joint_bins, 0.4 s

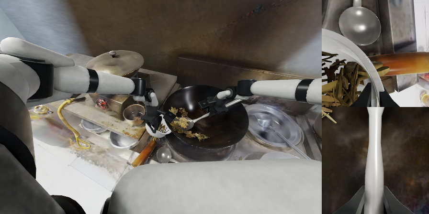R joints -55 51 -72 -84 -3 2 -55, 494 -217 144, 0 21 -98, 96 27 6, 15. L joints -74 34 -93 -88 13 9 -72, 380 91 176, -44 -4 -90, -77 53 35, 6. Torso joints 689. Base. Camera 65 55 678, 68 0 -73, -3 -100 -3

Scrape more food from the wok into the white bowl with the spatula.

129 130 128 126 136 129 125 0 128 128 128 128 128 128 128 0 128 128 128 128
